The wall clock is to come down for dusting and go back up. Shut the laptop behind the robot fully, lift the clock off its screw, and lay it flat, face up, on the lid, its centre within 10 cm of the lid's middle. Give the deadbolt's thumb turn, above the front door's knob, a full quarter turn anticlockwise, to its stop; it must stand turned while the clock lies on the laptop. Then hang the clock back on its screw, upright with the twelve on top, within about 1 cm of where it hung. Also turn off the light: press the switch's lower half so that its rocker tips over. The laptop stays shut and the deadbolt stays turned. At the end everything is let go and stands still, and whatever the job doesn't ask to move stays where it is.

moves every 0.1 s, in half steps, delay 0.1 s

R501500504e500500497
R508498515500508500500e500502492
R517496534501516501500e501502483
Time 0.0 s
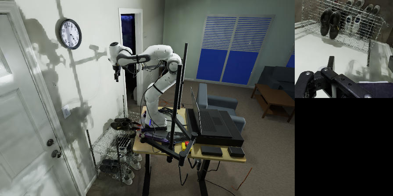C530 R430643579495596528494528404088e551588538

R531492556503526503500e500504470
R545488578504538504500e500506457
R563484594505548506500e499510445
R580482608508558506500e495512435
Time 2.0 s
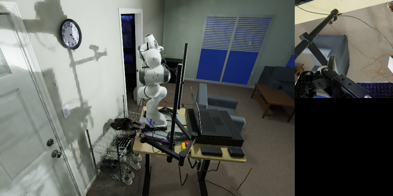C530 R540629617540590514419528551088e505599493

R649480375512596489500e361524512
R629480368511592488500e367522522
R609482367509586489500e378522531
R590484369508580488500e387520536
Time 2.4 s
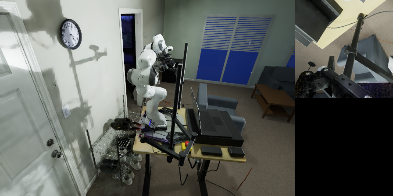C530 R561626600546589500451525584088e487601495

R574484375506572489500e399520540
R558486384505566488500e411518542
R543488398503558489500e424516541
R531490411502548490500e438514536
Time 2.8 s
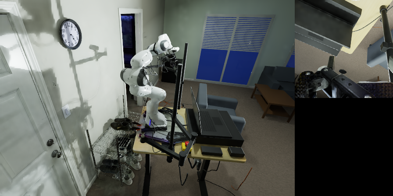C530 R571624586547588490478522595088e475603500

R520492429500538492500e452512530
R510494448499528493500e466510519
R503496465497518494500e478506512
R498498477496512496500
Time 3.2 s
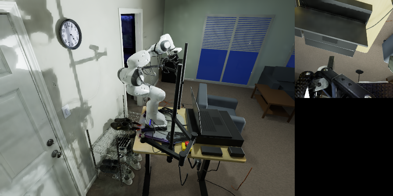C530 R575623577547587484495521598088e468604504

R498498483496508496500
R499498484495506497500
R499498484495506497500
R499498484495506497500
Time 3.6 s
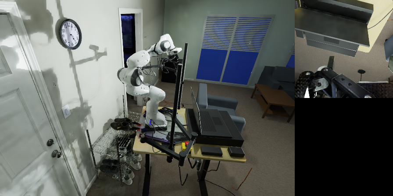C530 R575623576547587483496521598088e467605504

R499498487497506497500
R499498493
R499498496
hold
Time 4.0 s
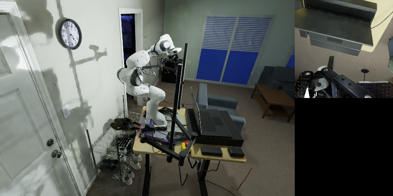C530 R574623575548586481499522597088e467605505

hold
hold
hold
R506514492501502501460
R511526482501504501460
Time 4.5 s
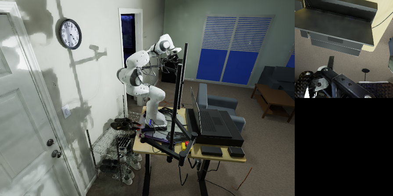C530 R574623575548586480500522597085e466605505

R519548467505508503460
R527564455508510503460
R531570451511510503460
R534574451513510502460
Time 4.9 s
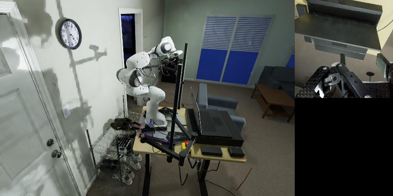C530 R576629569544587478504523597050e465606504

R535576452514510501460
R537578454514512501465
R529560469511508498474
R529560469511508498485
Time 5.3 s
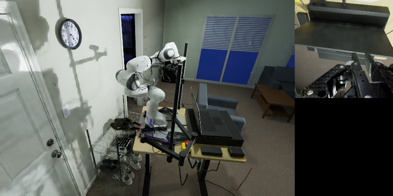C530 R581641560540589478512519598006e462610503

R530562465511508498494
R535572458513510499500
R530558468513508499500
R529560469513508499500
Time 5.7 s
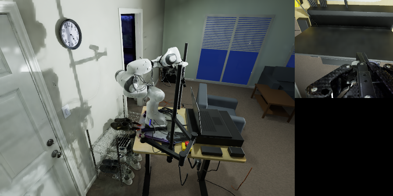C530 R584649554538590478517516597001e460612503

R532562466513510499500
R535572461513512499500
R529560469513508499500
R533562471511508501500e504496499
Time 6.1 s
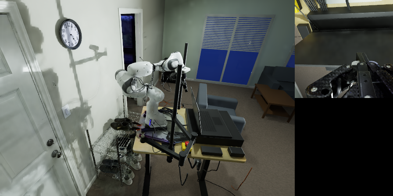C530 R587658547536591480522513597001e458613504

R536566471511508501500e511488501
R541572468511510501500
R552580475511508501500
R563582481508506500500
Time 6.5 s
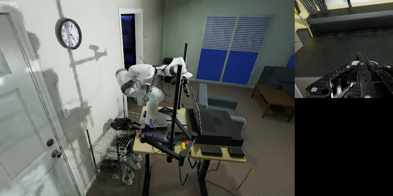C530 R591667541534592482527509596001e459613504

R556564490504504502500
R568548495503504500500
R585530496501506499500e592410519
R604514493500508497500e609404523
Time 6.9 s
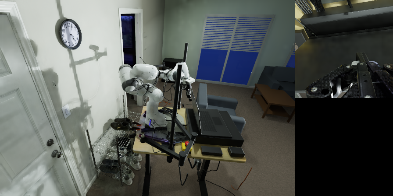C530 R597676539535592483529506596001e463606506

R617502492499508496500
R618494497499508496500
R628492496497510494500
R633494496496510493500
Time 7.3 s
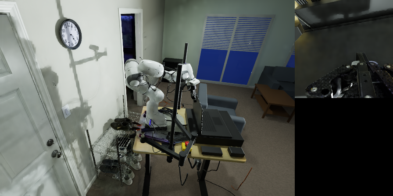C530 R608677537535592482533506594001e474597509

R639498494496510493500
R612500496496506493500
R612508496496506493500
R615514497496508490500
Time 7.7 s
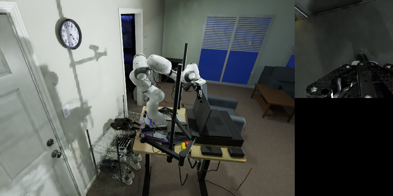C530 R622677536536591479537506593001e489587515

R624518494496510490500
R602514497498508491500
R604522496496506493500
R606530496498508491500
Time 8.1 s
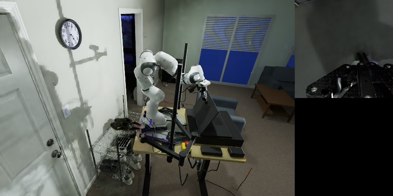C530 R632680535538590478540506591001e500583521

R615538494496508490500
R594530497498508491500
R594538497496508493500
R595546498499510493500
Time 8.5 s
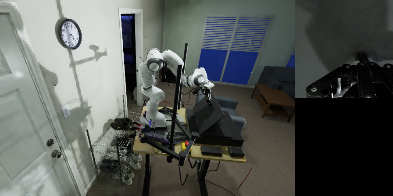C530 R643684534540588476542506590001e512580529

R601556496500510492500
R584544498499508493500
R582552496496508493500
R582558496495508491500
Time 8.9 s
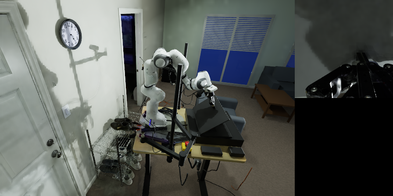C530 R652692534541588475546504589001e525579540

R587568495496510490500
R573552494495508491500
R568560493495508491500
R568566493496510490500
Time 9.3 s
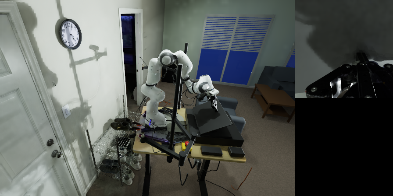C530 R659700534542586472549504587001e537582551

R567572494498510489500
R563574492498510489500
R558570493496510490500
R551560494496508490500
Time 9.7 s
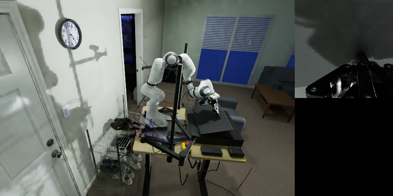C530 R664711533543585469552504585001e547587560

R546542497499506490500
R540532497499506490500
R536524498500504492500
R533520498500504492500
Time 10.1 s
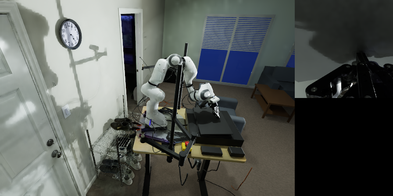C530 R667718533543584467554505584001e555593566

R531514499502504490500
R530514500503504492500
R528514499502502493500
R527512500502502493500
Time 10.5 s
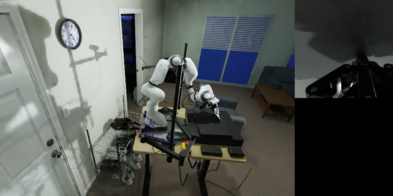C530 R668722532544583466556505583001e557595568

R527510500502502493500
R525508501502502493500
R523508501502502493500
R521508503502502493500
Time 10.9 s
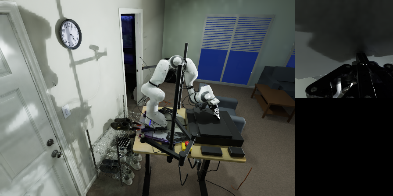C530 R669723532544583466556504583001e559597569

R520508501502502493500
R517508501
R517508501
R516508499
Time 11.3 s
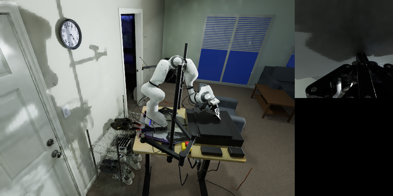C530 R670723532545583467556502583001e559597570

R510508499
R506508500
R501508499
R499508501
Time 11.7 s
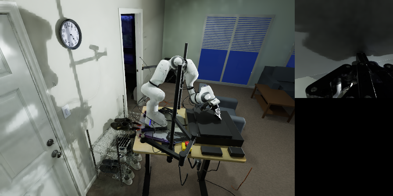C530 R671723532547582467556501583001e560598570

R497508500
R496508501
R496508501
R496508501
R496508501
R496508501
R496508501
R493502501
R493494501
R490470504
R488446508
R485408516500502503500
R480374523
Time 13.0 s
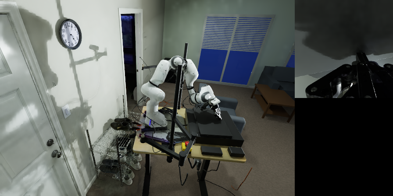C530 R672720533547581466556502583001e558596570

R471346534505502506500
R464330540508500506500
R454328541509498508500
R444330539511496509500
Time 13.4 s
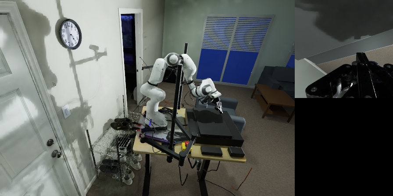C530 R672701538546581465559501581001e547588564

R438336536509496508536
R437340535507496505536
R433342530507496499533
R430344527506498495523
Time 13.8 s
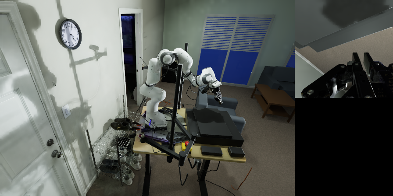C530 R667679544545583467558500581022e532581549

R425346524503500489514
R419348521501500486505
R410352516501500483500
R403358512501500480500
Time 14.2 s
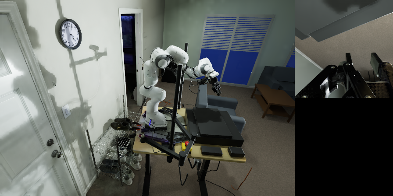C530 R661661550549581467558497581037e520579535

R396364504500500476500
R391366501499500474500
R385372498496500471500
R384374496496500469500
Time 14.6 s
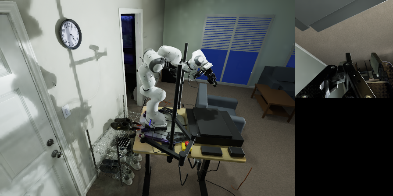C530 R651642555557575468558491581037e507581523

R380378495496502466500
R379382493495502464500
R376386493495502461500
R373388493494502460500
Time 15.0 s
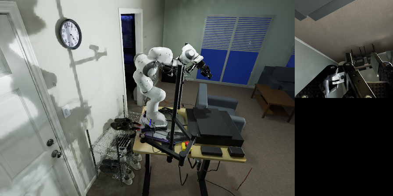C530 R637625560568566467555483582037e493586515

R373392493494502457500
R372394491494504457500
R370398493494504454500
R371402494496504453500
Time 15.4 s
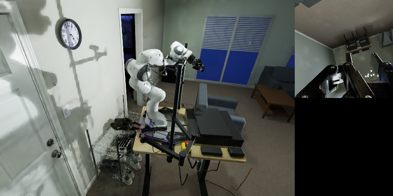C530 R621610566579552468550474582037e480594508

R370404495496504450500
R371408494496506447500
R370410495496506447500
R371412497496506445500
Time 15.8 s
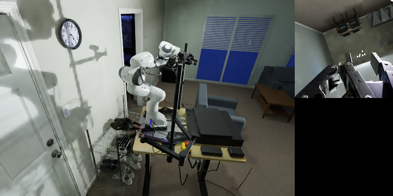C530 R604597573589534469542464583037e469603504

R383418492497506449500
R395426487499506450500
R406434482500506455500
R409438482500506457500
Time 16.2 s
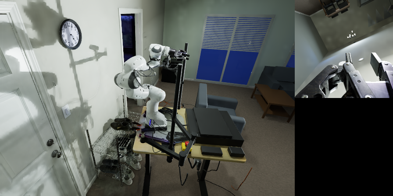C530 R587586580595512471531456584037e461613502

R407438483501506456500
R409438482501506459500
R407440483501506456500
R409442482502506458500
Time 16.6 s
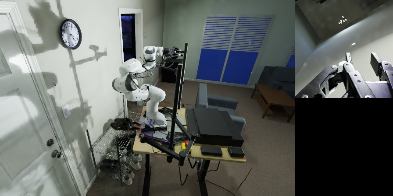C530 R575579584596496473521451585037e456619501

R413446481502506458500
R432456472502508466500
R439462468503508470500
R447464467503508473500
